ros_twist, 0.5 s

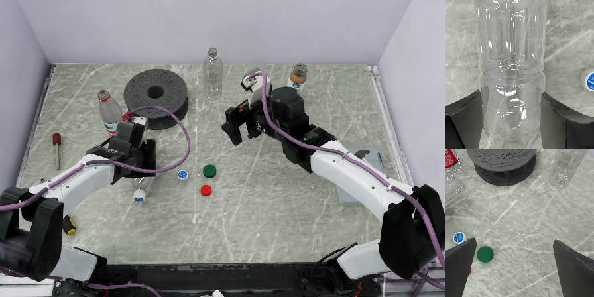R 363 -51 215, 70 61 -37, 66 -75 -1, 87. L 301 210 50, 55 -6 -83, -2 -100 6, 53. Camera -176 13 948, 52 -3 -86, -2 -100 2

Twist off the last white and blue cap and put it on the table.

right_twist: {linear: {x: -0.097, y: -0.016, z: 0.005}, angular: {x: -0.13, y: 0.12, z: -0.09}}
right_gripper: {position: 0.083}
left_twist: {linear: {x: 0.026, y: -0.119, z: 0.038}, angular: {x: -0.21, y: 0.35, z: 0.27}}
left_gripper: {position: 0.040}
